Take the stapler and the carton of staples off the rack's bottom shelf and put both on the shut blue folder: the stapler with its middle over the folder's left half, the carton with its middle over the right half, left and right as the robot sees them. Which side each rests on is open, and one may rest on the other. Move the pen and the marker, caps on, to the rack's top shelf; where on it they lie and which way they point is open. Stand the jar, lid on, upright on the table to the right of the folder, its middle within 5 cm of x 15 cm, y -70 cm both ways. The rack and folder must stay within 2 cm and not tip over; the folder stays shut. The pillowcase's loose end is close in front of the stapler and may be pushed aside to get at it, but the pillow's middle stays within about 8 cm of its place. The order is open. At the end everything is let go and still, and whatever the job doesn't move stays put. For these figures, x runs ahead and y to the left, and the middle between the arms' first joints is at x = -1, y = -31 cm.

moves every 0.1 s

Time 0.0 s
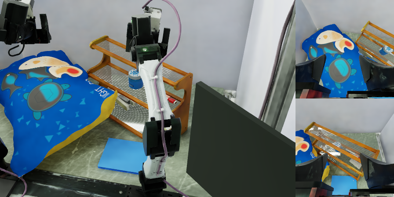C538 R501649522513526596598508484088 L399648535509528596600495492088

R500503502502501499500
R499505503505503499500
R495517504508504498500
R492520504513506497500
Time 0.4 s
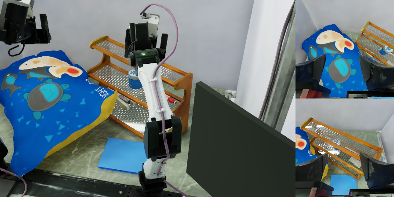C538 R499657523514528595599506484088 L399648535509528596600495492088

R491521503515506497500
R493518504517507497500
R495510505517507498500
R495511505516507498500
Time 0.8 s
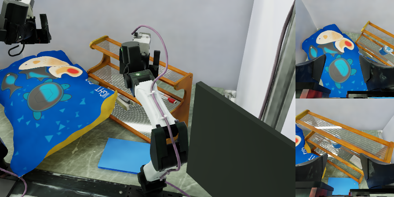C538 R494672523516522596599502483088 L399648535509528596600495492088

R494512505515507498500
R494514504514506499500
R496518507513505499500
R498518511513505500500
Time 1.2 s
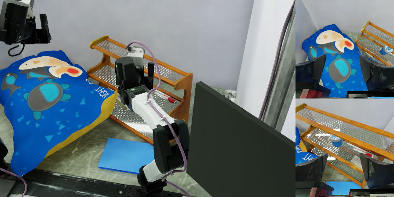C538 R491684524519516597598499481088 L399648535509528596600496492088

R500514512513504501500
R501514517513503501500
R503517521512503502500
R505517523511502502500
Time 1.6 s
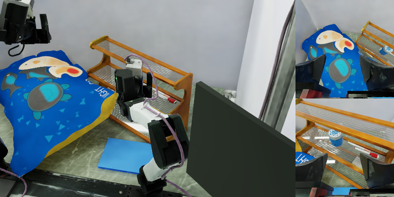C538 R490695528520511597598499480088 L399648535509528596600496492088

R507517523510502502500
R507512522510501502500
R505508520510500502500
R503503516509499501500
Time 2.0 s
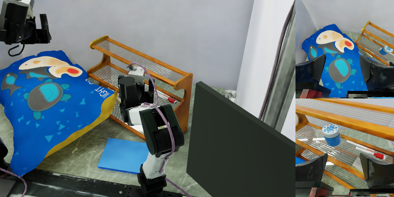C538 R493705534523509597597499477088 L399648535509528596600496492088

R503501511507500501500
R503499507505500501500
R503500505504501501500
R504503503502501500500
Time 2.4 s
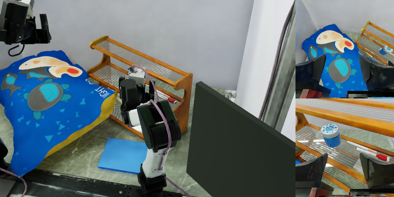C538 R493707536523507597597500477088 L399648535509528596600496492088

R504505503
R505505503500501500500
R505505503
R505505503500502500500
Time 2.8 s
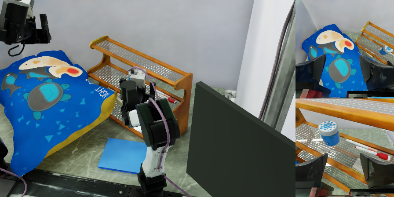C538 R494709536523508597597499477088 L399648535509528596600496492088

R504503502
R503501502
R503498501
R503497501
R503497501
R503497501
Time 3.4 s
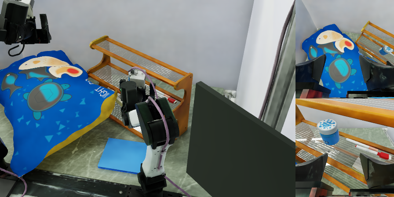C538 R494710537523509597597499477088 L399648535509528596600496492088

R502498501
R502498501
hold
hold
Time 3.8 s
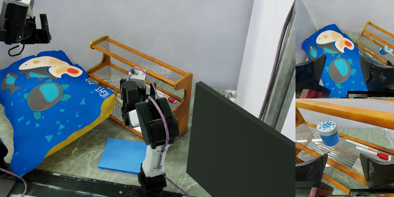C538 R494710537524508597597499476088 L399648535509528596600496492088

hold
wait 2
R499500506501499500500
R499498512502499500500
R497500525504500500500
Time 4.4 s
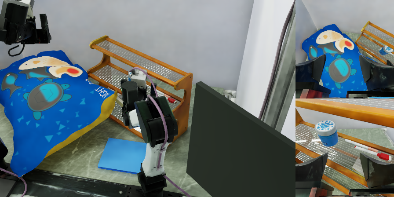C538 R495712538525508596597499475088 L399648535509528596600496492088

R495498535506500499500
R488493541510501499500
R485486542513502499500
R484488537512502499500
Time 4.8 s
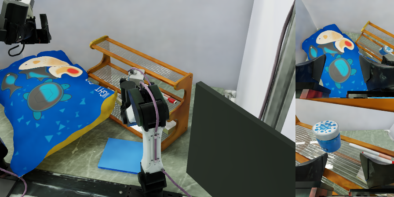C538 R494716549527504596596499473088 L399648535509528596600496492088

R484492533510503498500
R487493522506502498500
R493496520503501498500
R500500519499501499500
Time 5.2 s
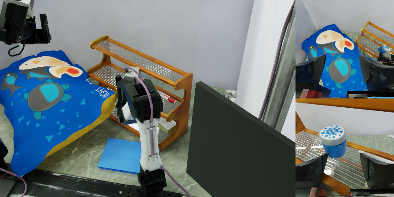C538 R489715556526497597597499474088 L399648535509528596600496492088

R501502520
R503503521498501499500
R507503518497501499500
R508504517496501499500
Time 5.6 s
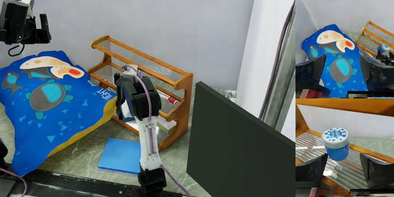C538 R487715560523496597597499477088 L399648535509528596600496492088

R510505516496502499500
R512505514496503499500
R515505513497505500500
R517504512497506500500
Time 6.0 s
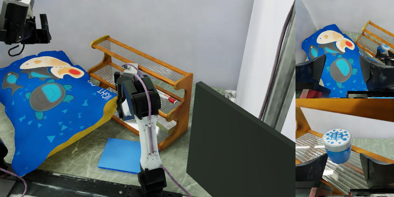C538 R486715563520496598598500479088 L399648535509528596600496492088

R517504511497507500500
R516504509496507500500
R516506507496506500500
R515506506496506500500
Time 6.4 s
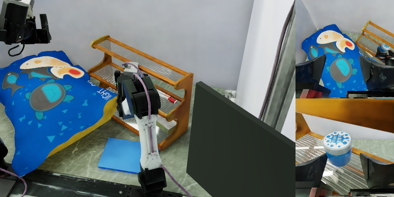C538 R487714564521496598598500479088 L399648535509528596600496492088

R515507505496506500500
R515507505496506500500
R514508504496505500500
R512508503496505500500
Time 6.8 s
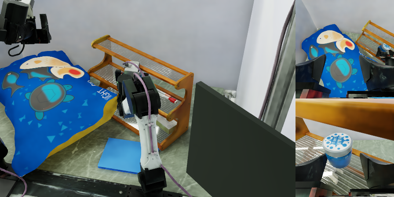C538 R488714565523496597597499477088 L399648535509528596600496492088

R510509502496504500500
R508509501496503500500
R504509499496502500500
R502509499497501500500
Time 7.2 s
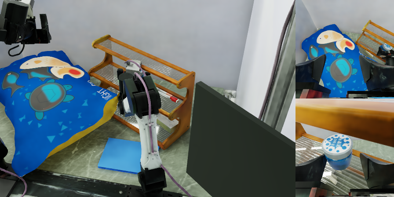C538 R490714566526497597597499474088 L399648535509528596600496492088

R501509498
R500509498497500500466
R500509498497500500466
R500509498497500500475
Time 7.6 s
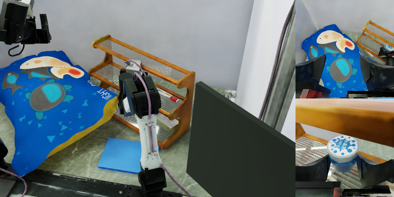C538 R490714566526497596596499474065 L399648535509528596600496492088

R500509498497500500491
R500509498497500500490
R500509498497500500490
R499509498
R500509498
R500509498
R500509498
R500509498
R500509498
R500509498
R500509498
R499508495
R499508492
R499507484498501500490
R498506476
R500505465497502500490
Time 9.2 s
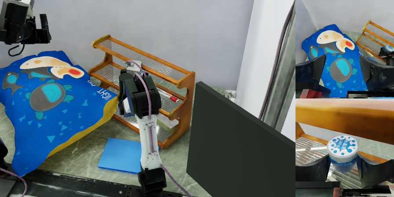C538 R492714564528497596596500472065 L399648535509528596600496492088

R499504456495500500490
R499505450493498499490
R498505447491497499490
R494504460493496499490
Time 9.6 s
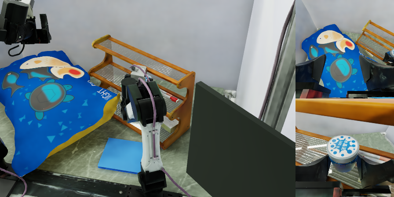C538 R498714551534502594594499466065 L399648535509528596600496492088

R490505460492498500490
R485505458492499500490
R484505453491499500490
R483506448490501500490
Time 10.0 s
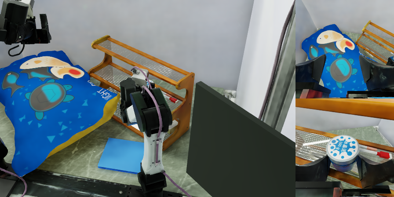C538 R500714541540509591592498460065 L399648535509528596600496492088

R479506446490501501490
R477507444490502501490
R478507455492499501490
R485508455494500501490
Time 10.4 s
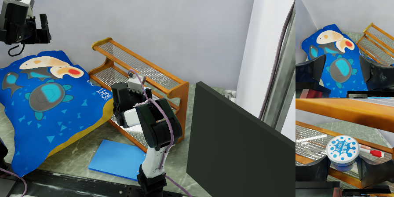C538 R498714528546517587589495454065 L399648535509528596600496492088

R491509454495501502490
R494510452496501502490
R498513450496500502490
R503515452496500502490
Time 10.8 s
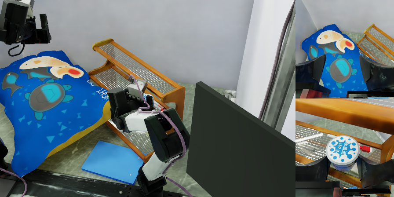C538 R500714515553519583585496447065 L399648535509528596600496492088

R509518452496501502490
R503518464496498501490
R504521465495498500490
R507524464494499500490
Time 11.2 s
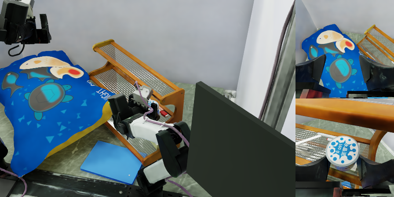C538 R504714506557520580581500442065 L399648535509528596600496492088

R514529458493502500490
R523535457493507501490
R500500500500500500490
R500500500500500500490
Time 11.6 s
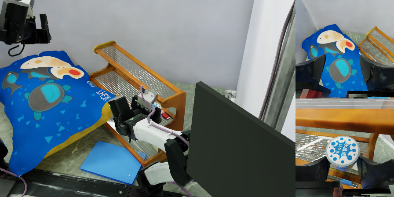C538 R507712502559520578578508439065 L399648535509528596600496492088

R497502502497497497490
R496502500498497498490
R495501499499496499490
R495501499499496499490
R495500500498496498490
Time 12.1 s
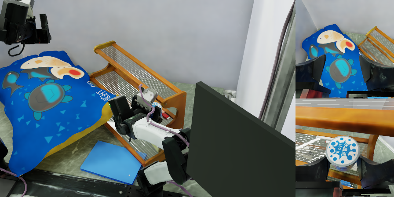C538 R507712502560520577578506438065 L399648535509528596600496492088

R495499501498496497490
R493497505497495496490
R490494508497494496490
R485492515498492497490
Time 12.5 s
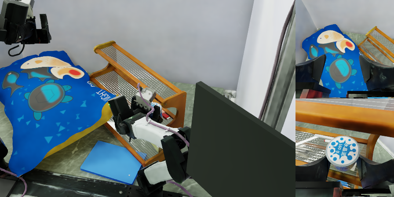C538 R507713502561520577579498439065 L399648535509528596600496492088

R479490522500490500490
R475487526503489503490
R472487527505487504490
R472487525506487505490
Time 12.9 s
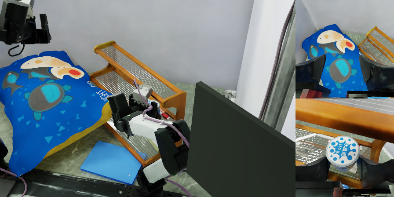C538 R505714507559521578580493441065 L399648535509528596600496492088

R475489520506488505490
R477491517505489505490
R479493515505490505490
R481494514505491505490
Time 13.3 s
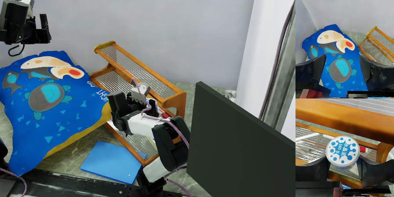C538 R503714510556521580583493444065 L399648535509528596600496492088

R482496512505492505490
R484499509504493505490
R486500506503494504490
R488502504502495503490
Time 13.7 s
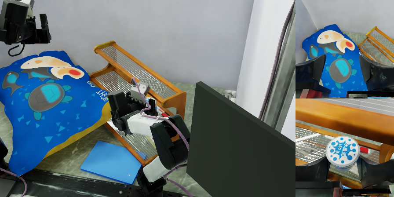C538 R502714511556520581583495444065 L399648535509528596600496492088

R489502503502495503490
R489502503502494503490
R489502503502494503490
R489502503502494503490
R489502503502494503490
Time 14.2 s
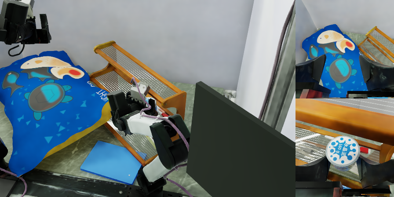C538 R502714511556520581583495444065 L399648535509528596600496492088

R489502503502494503490
R489501503501494502490
R490501502501495502490
R493501501500496501490
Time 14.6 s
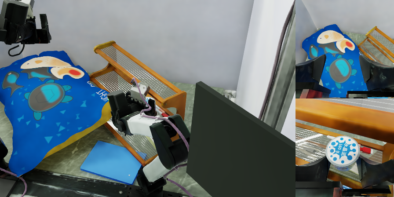C538 R501714512554520582584498446065 L399648535509528596600496492088

R495501500
R496501499
R498501499
hold
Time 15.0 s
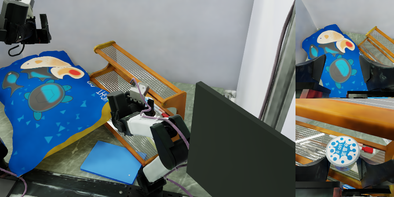C538 R500714512551520583585499448065 L399648535509528596600496492088

hold
hold
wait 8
R499501500499499499524
R496501500499497499524
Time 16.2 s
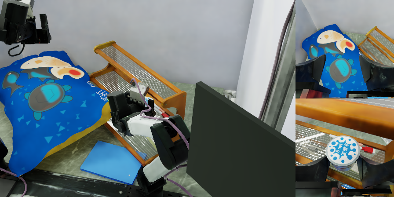C538 R500715512551521583586497448076 L399648535509528596600496492088

R494500500499496500520
R491497502501495501500
R494495496502499501500
R497495489502503501500
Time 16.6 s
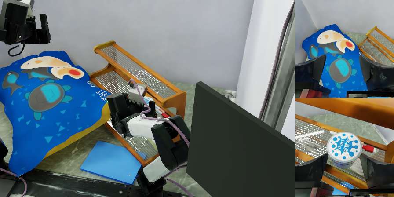C538 R498716511548522585587494452087 L399648535509528596600496492088

R497491479504506500500
R499487470505509499500
R497482470504507495493
R496478472502505492494
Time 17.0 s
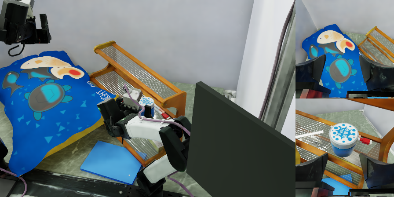C538 R495715503549520585587491452084 L399648535509528596600496492088

R497472480499501487489
R496466487498498483493
R498463491496496479489
R498461493495495477493
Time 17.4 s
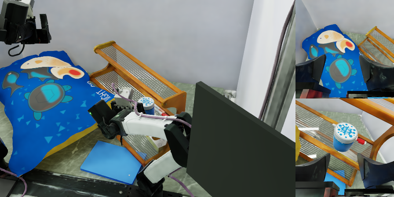C538 R492710498546518587587473459072 L399648535509528596600496492088

R499460494495495476491
R500460495495495475495
R502463497495497475493
R502464498496498476500
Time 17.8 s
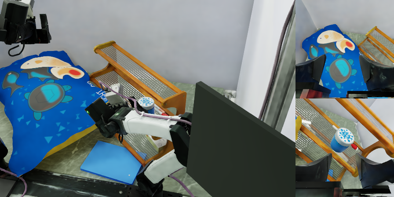C538 R491704496542516589580448471063 L399648535509528596600496492088

R503465499496499477493
R503466499496499478495
R503465499497499479492
R503465499497499479495
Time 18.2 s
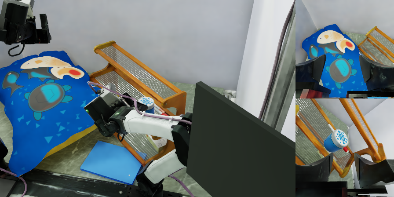C538 R493700495541514590564426481055 L399648535509528596600496492088

R503465498497499479493
R504467498497499479500
R504469498496499478493
R504470498496499478495
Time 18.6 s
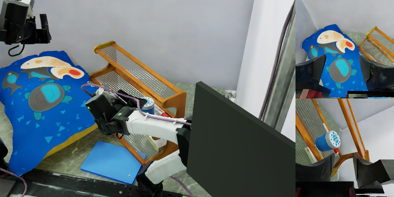C538 R494694495540511591545411491047 L399648535509528596600496492088

R505474498495500478495
R505477499495501477500
R506481502495502477500
R507483504495503477500
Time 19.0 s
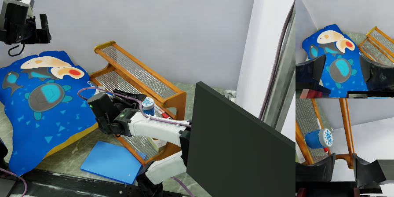C538 R495691494539508592521402500044 L399648535509528596600496492088

R508484506496504479500
R509484507497505482500
R507485506499504488500
R506489504501504494500
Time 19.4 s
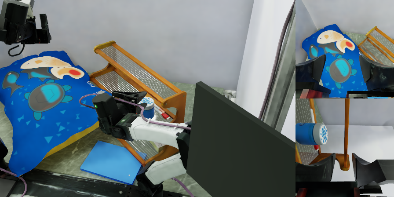C538 R497689496542505590498400506044 L399648535509528596600496492088

R505493502502504499500
R505496501502504502500
R505496501503503503500
R504496501503503504500
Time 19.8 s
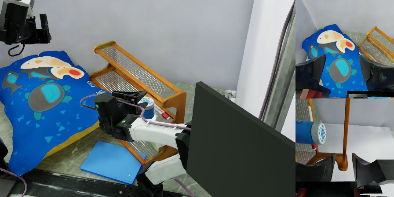C538 R498689496543504590494400507044 L399648535509528596600496492088

R504496501503503504500
R503495501503503505500
R503495501504503505500
R502495500504502505500
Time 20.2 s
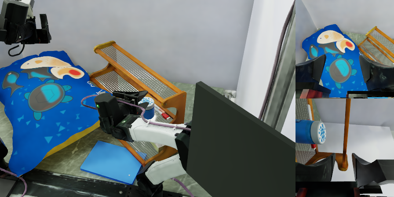C538 R498689496545504589495400507044 L399648535509528596600496492088

R501495500504501505500
R501496500502501503500
hold
hold
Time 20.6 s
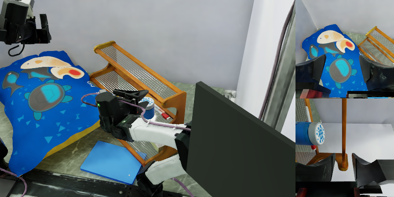C538 R499688496545503589498400505044 L399648535509528596600496492088

hold
hold
hold
R500497502
R500496505501499501500
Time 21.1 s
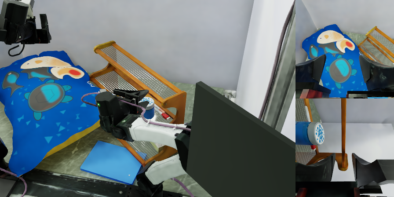C538 R499688496546503589499400504044 L399648535509528596600496492088

R503496510502498501500
R505496514502496501500
R507498518502495500500
R506502519502495498500
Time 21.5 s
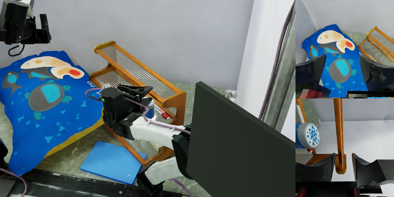C538 R503685499549502587502400502044 L399648535509528596600496492088

R502505517501494497500
R500507515500494497500
R499505513500494498500
R500507512500495498500
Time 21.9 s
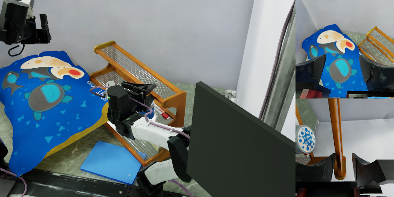C538 R506685502549501587502400499044 L399648535509528596600496492088

R499508511499495497500
R500509509499496497500
R501511507498497497500
R502511505498498497500
